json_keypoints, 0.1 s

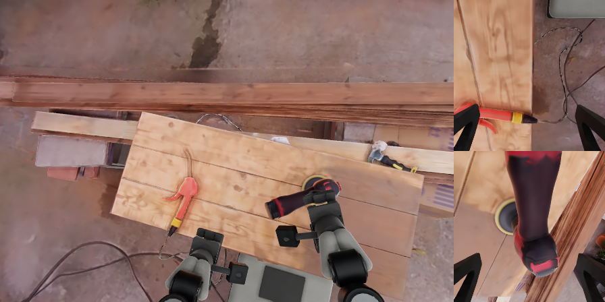R 488 54 943, 34 13 -93, 81 46 36, 89. L 304 294 899, 1 0 -100, -100 0 -1, 89. Camera 488 191 1652, 12 16 -98, 25 -96 -13
{"right": {"points": [448.0, 39.3, 1055.0, 444.0, 29.4, 923.6, 533.0, 79.4, 962.4]}, "left": {"points": [302.8, 293.3, 1019.4, 249.1, 293.5, 899.0, 358.0, 293.8, 899.7]}}

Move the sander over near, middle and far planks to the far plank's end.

{"right": {"points": [447.3, 42.0, 1054.9, 444.1, 32.3, 923.5, 532.3, 83.2, 963.0]}, "left": {"points": [303.9, 294.4, 1020.7, 251.4, 294.8, 899.8, 360.3, 295.2, 901.6]}}
